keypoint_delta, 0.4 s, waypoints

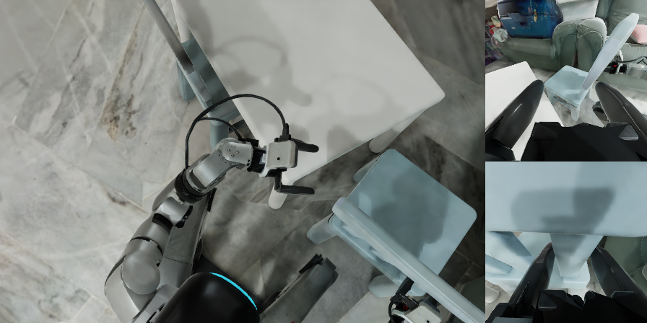R 417 885 -16, 64 17 75, 76 0 -65, 47. L 138 709 207, 96 28 -9, -12 8 -99, 78. Camera 1304, 0 95 30, 100 0 0

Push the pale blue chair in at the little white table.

R498499502522500479458500537 L492482481444494426517467408
